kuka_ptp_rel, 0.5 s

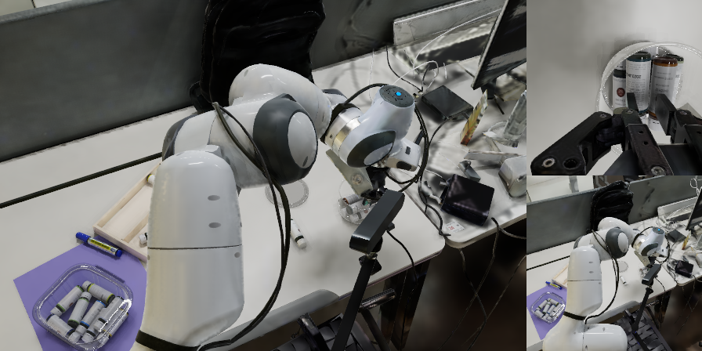R joints -25 54 -35 -94 46 135 8, 398 -563 66, 7 -1 -100, 100 -1 7, 21. Camera -171 6 1002, 59 -30 -75, -44 -90 0

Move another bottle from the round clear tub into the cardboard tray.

PTP_REL {A1 -0.10, A2 0.18, A3 0.18, A4 -0.03, A5 0.13, A6 0.24, A7 -0.12}
GRIP(21.1)
